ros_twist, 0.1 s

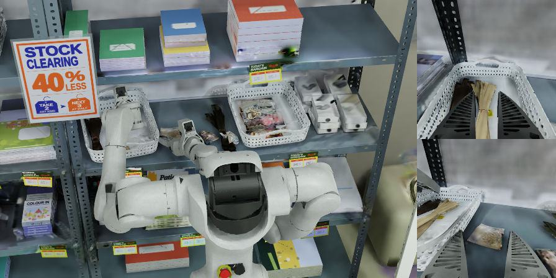R 490 85 29, 90 27 -35, 29 -96 0, 97. L 535 272 107, 82 14 -56, 17 -99 0, 48. Base. Camera -1324 209 1451, 77 -11 -62, -14 -99 0

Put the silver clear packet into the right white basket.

right_twist: {linear: {x: 0.011, y: 0.003, z: -0.009}, angular: {x: 0.00, y: 0.00, z: 0.00}}
right_gripper: {position: 0.099}
left_twist: {linear: {x: 0.000, y: 0.000, z: 0.000}, angular: {x: 0.00, y: 0.00, z: 0.00}}
left_gripper: {position: 0.050}
cmd_vel: {linear: {x: 0.000, y: 0.000}, angular: {z: 0.00}}
